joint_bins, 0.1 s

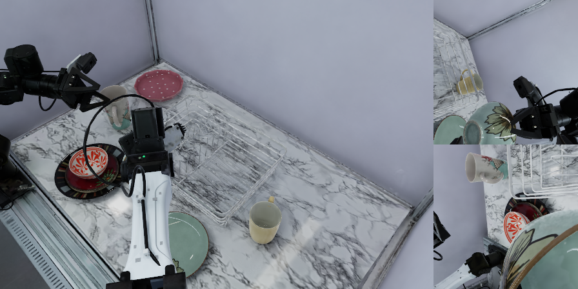R joints 51 87 79 -29 -16 71, 236 -24 273, 25 78 -58, -5 -59 -81, 2. L joints -32 58 40 15 25 -67, 263 151 321, 54 -84 -4, -30 -24 92, 71. Camera -30 -529 865, 50 46 -73, 68 -73 0

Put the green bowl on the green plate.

130 131 131 117 133 120 0 132 123 133 113 126 143 193
